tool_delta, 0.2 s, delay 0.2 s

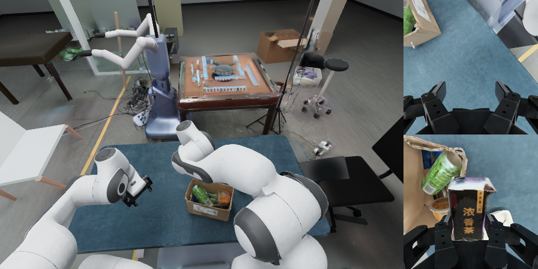R -6 841 537, 26 97 -1, 5 0 100, 43. L -295 816 380, 13 99 0, -62 8 -78, 72. Camera 1090, -2 73 68, 100 3 0

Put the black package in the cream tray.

R460531539507500527460 L529449529501502509499
